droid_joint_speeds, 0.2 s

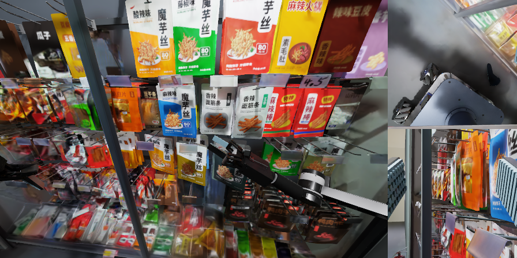R joints -16 16 -115 45 -45 37, 484 -73 289, 34 84 42, 93 -38 0, 59. L joints -55 -3 -110 76 -126 119, 344 490 197, 29 -1 -96, 60 -78 19, 84. Torso joints 81. Base. Camera 93 -1 502, 93 0 -38, -1 -100 -1

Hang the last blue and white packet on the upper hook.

done
